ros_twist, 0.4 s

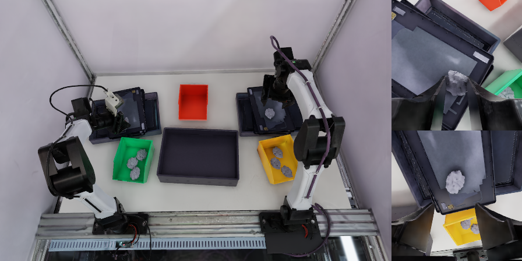R 425 -291 162, 35 -7 -93, -18 -98 1, 68. L 392 321 102, 59 -60 -54, -71 -70 0, 32. Camera -174 -1 953, 52 3 -85, -1 -100 -3

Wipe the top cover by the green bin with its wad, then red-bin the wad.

right_twist: {linear: {x: 0.000, y: 0.000, z: 0.000}, angular: {x: 0.00, y: 0.00, z: 0.00}}
right_gripper: {position: 0.068}
left_twist: {linear: {x: -0.005, y: -0.002, z: -0.004}, angular: {x: 0.00, y: 0.01, z: 0.01}}
left_gripper: {position: 0.012}
